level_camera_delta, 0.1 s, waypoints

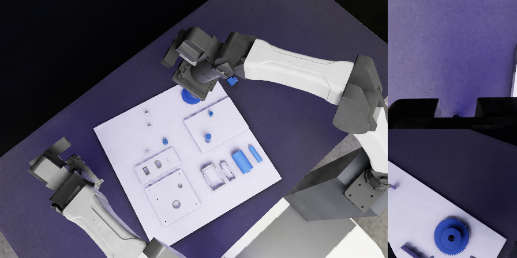R 15 808 368, -41 89 21, 45 0 89, 46. L -274 859 111, -28 90 34, 76 0 65, 7. Camera 880, 0 95 30, 100 0 0

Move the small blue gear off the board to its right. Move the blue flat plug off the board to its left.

R491515504501501500501 L500500500500500501493
